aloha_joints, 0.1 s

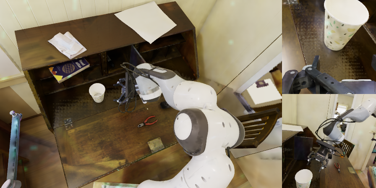R joints -32 32 43 -122 56 141 37, 558 246 69, 3 80 -60, 98 11 19, 88. Camera 58 185 1017, 47 -9 -88, 5 -99 13
[-0.553, 0.562, 0.757, -2.124, 0.977, 2.469, 0.652, 1.00]

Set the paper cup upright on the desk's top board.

[-0.641, 0.633, 0.807, -2.169, 1.173, 2.410, 0.652, 1.00]
